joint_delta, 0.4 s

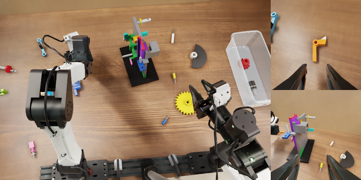R joints 20 8 18 -18 -1 -1, 216 -167 241, 93 35 -14, 35 -94 0, 42. L joints -5 115 60 10 -23 -13, 487 271 51, 68 33 -65, 35 -93 -10, 31. Camera -41 47 891, 37 -2 -93, -8 -100 -1

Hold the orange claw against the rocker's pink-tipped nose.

R500500500500500500501 L495519509499479500501
